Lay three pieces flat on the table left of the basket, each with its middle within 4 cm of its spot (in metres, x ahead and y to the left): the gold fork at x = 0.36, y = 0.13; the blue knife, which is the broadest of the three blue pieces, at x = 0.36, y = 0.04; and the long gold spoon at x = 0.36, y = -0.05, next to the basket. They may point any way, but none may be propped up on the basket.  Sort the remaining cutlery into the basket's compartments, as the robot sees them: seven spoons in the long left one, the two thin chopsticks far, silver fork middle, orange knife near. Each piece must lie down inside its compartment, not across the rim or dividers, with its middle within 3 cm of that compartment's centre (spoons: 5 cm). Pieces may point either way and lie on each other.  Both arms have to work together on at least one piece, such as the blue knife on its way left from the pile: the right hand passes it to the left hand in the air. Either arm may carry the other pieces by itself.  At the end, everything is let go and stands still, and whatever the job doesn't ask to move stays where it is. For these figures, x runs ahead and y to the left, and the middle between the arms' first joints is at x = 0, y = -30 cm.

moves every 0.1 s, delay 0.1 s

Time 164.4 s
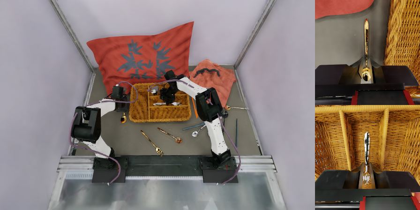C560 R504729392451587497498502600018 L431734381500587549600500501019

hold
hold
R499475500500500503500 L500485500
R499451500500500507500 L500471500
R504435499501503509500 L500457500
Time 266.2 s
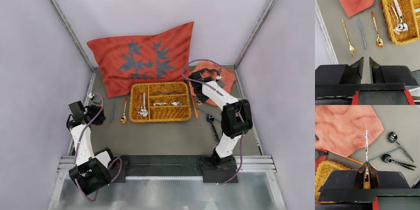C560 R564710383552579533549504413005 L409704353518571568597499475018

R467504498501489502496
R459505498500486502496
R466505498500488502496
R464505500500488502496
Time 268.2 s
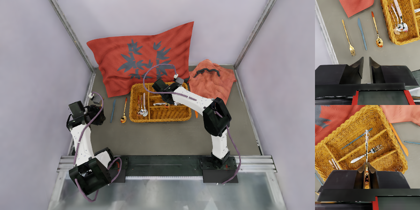C560 R510709384521577560588512454005 L409704353518571568597499475018

R456509500497484502496
R449508503498483503496
R460509499497485502496
R459510498497484502496
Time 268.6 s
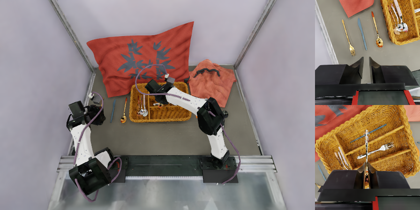C560 R497710385511577563593513467005 L409704353518571568597499475018

R456509499497484502496
R448508501498482503496
R458509499498485503496
R458511496497484502496
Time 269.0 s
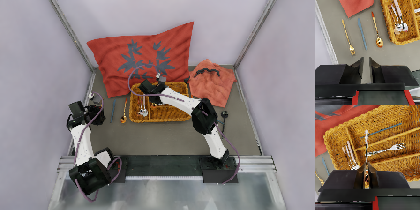C560 R485710386503577564597514478005 L409704353518571568597499475018

R456509498497483502496
R447507501498481503496
R460510497497484502496
R461515493496483500496
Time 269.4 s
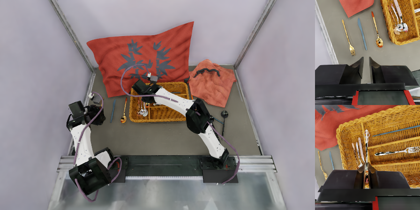C560 R475709387494576565598517488005 L409704353518571568597499475018

R461517494496483499496
R458515497496483499496
R467524495496486497496
R480531492495489494496
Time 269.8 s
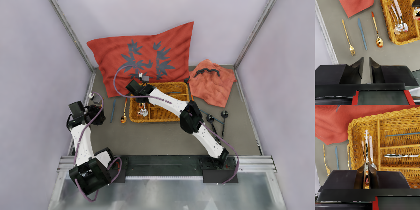C560 R464711388487576564598518500005 L409704353518571568597499475018

R489534492496491492496
R492530494496493493496
R492525496497493495496
R493518497498494497496
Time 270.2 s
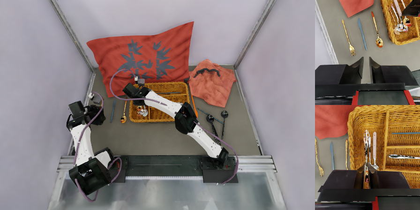C560 R461719386488579561599511505005 L409704353518571568597499475018

R494516497499495498496
R495516498499496499496
R495516498499496499496
R495519498499496499496
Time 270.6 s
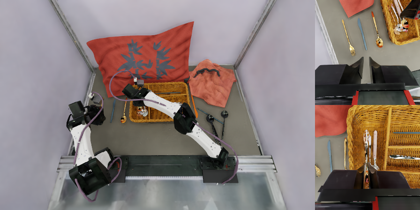C560 R460719386489579561599510506005 L409704353518571568597499475018

R495522498499496499496
R495522498499496499496
R495518498499497499496
R495514499499497500496
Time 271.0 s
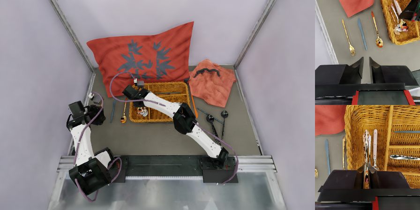C560 R461722386489579560599509506005 L409704353518571568597499475018

R495513499499497500496
R495513499499497500496
R495513499499497500496
R496513498499497500496
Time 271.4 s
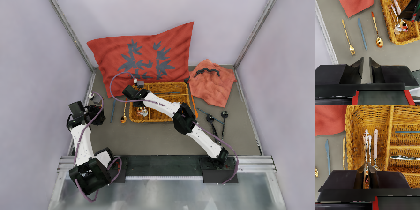C560 R460722386488579561599510506005 L409704353518571568597499475018

R497513497498497499496
R498510497
R497504498
R497498499
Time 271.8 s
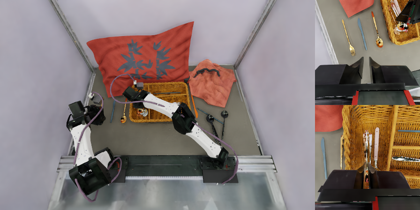C560 R460727386489580559599508508005 L409704353518571568597499475018

R497494500
R498493500
R498493501
R499494501
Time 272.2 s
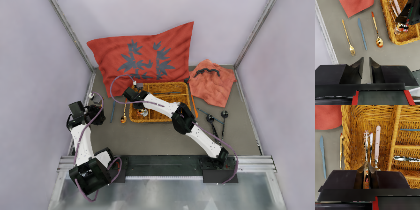C560 R460727385488580558599508509005 L409704353518571568597499475018

R499494501
R500495501
R500495501
R500496501
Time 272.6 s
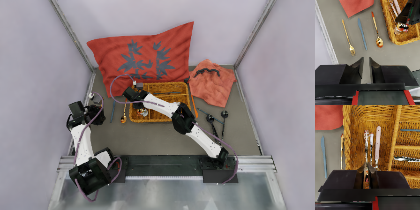C560 R459726386487580559599509509005 L409704353518571568597499475018

R501497500
R501498500
hold
hold
hold
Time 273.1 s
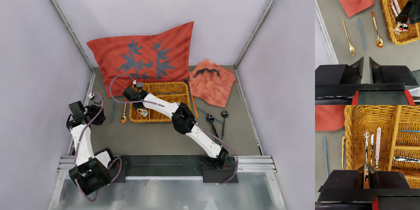C560 R459725386487580559599509509005 L409704353518571568597499475018

hold
hold
hold
hold
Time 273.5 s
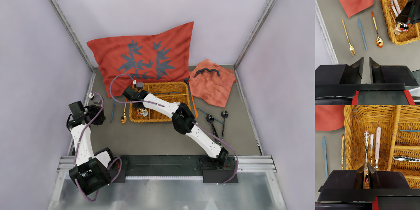C560 R459725386487580559599509509005 L409704353518571568597499475018

R500499500501501500516
R500499500501501500516
R500500500501501500514
hold
hold
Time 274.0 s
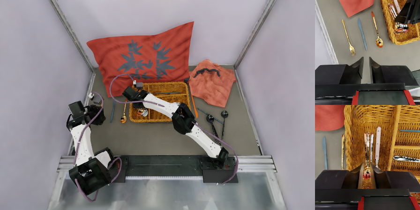C560 R459725385487580559599509509020 L409704353518571568597499475018

hold
hold
R501479501504501501500
R502458502507501502500
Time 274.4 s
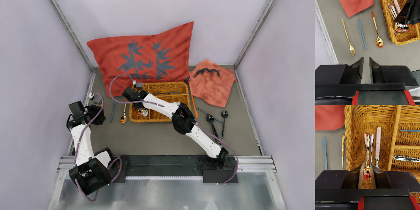C560 R459725385488580559599508509020 L409704353518571568597499475018

R512447499508502503500
R522438498509502504500
R535447496507503503500
R541463498505504503500
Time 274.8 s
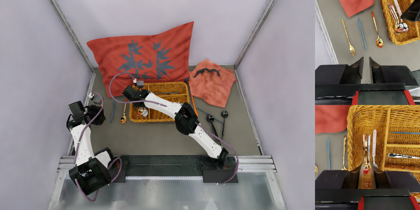C560 R464713383488576564599508508020 L409704353518571568597499475018

R540484500502504501500
R542499499500504500500
R546504502499504499500
R550502502499504500500
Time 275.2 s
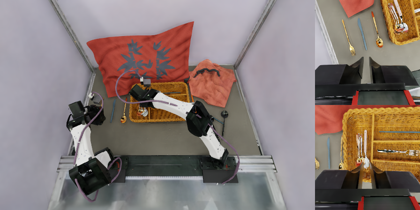C560 R476711379491576564600507506020 L409704353518571568597499475018

R549494502500504502500
R546491501500503503500
R545493499499502502500
R545497498498502501500
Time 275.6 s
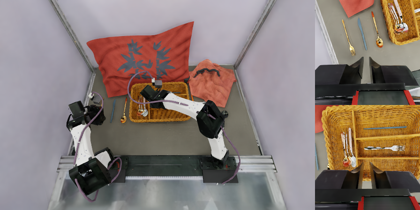C560 R490709378495577564600506500020 L409704353518571568597499475018

R546502496497501501500
R547504495497501500500
R547503494497501500500
R545502494497500501500
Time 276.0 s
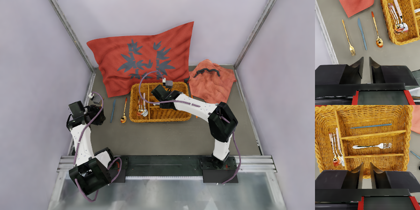C560 R507709376499578563600505495020 L409704353518571568597499475018

R545502494497500501500
R546504493496500500500
R546505493496500500500
R545506492496500500500
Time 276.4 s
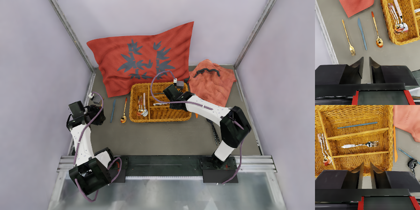C560 R520708374501579562600505492020 L409704353518571568597499475018

R546507491495500500500
R546507491495500500500
R545507491495499500500
R545508489495499500500
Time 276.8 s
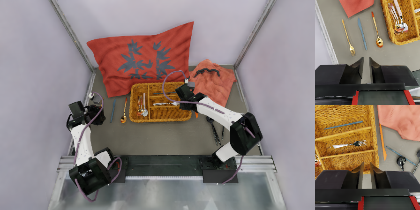C560 R536708372504580560599505486020 L409704353518571568597499475018

R545508488495499500500
R545509488495499500500
R544509488494498499500
R544510488494498499500
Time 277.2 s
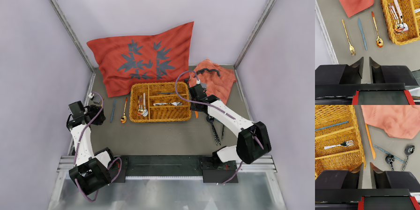C560 R549708370507581558598504482020 L409704353518571568597499475018

R544511487493497499500
R544512485493497500500
R544512484493497500500
R542512484493497500500
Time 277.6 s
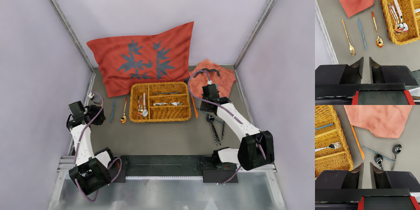C560 R565708368510582557598503478020 L409704353518571568597499475018

R541513484492497500500
R541514484492496501500
R530514485493495501500
R529518485493495502500
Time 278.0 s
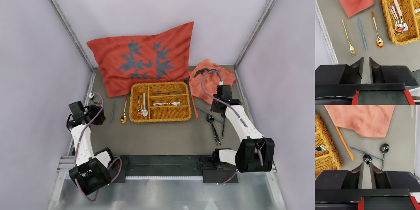C560 R581709365514584553596501473020 L409704353518571568597499475018

R525519486494495502500
R524519488495496502500
R523519490496496502500
R516518495497495502500
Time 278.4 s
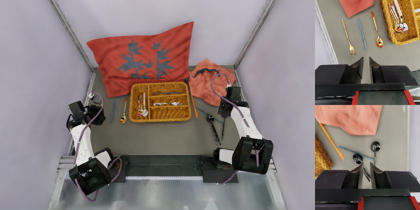C560 R590712361516586549596499472020 L409704353518571568597499475018

R514517497498495503500
R511517498498496503500
R508517498498496503500
R506517498498496503500
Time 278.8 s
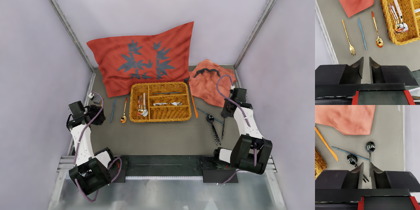C560 R595714360516586549596498472020 L409704353518571568597499475018

R505516498498496503500
R506516498498497503500
R506516498498497504500
R504515498498497504500
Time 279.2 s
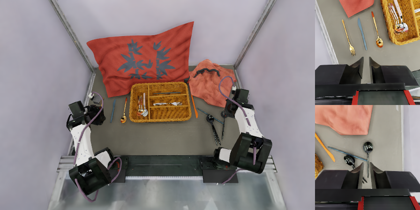C560 R598715360516586549596498472020 L409704353518571568597499475018

R501514498498497504500
R498513499498497504500
R497512499498497504500
R497512499498497504500
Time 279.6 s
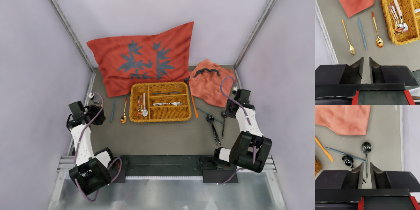C560 R599716360516586548596498472020 L409704353518571568597499475018

R497512499498497504500
R497510498498497503500
R498507499
R499502500
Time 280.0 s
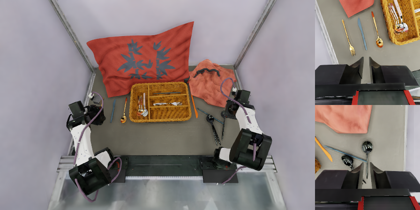C560 R598719359512588547597500474020 L409704353518571568597499475018

hold
hold
hold
hold
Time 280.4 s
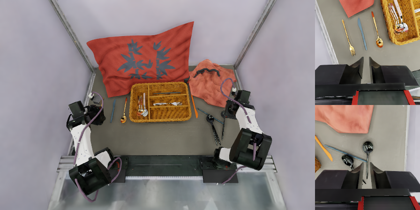C560 R598719359512587547597500475020 L409704353518571568597499475018

R501512500500502500500
R502521500
R502526500500503500500
R503522502500503500500
R504515506503503499500
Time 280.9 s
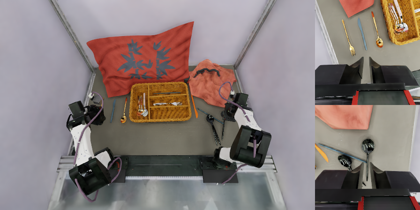C560 R598726358511589545597501475020 L409704353518571568597499475018

R505510508503503498500
R504509506503503499500
R503507505502503499500
R502505504502503499500
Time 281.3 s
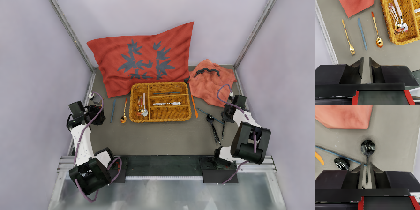C560 R598731359511588546597501475020 L409704353518571568597499475018

R502505503501503499500
R502506502
R501506502
R501506501
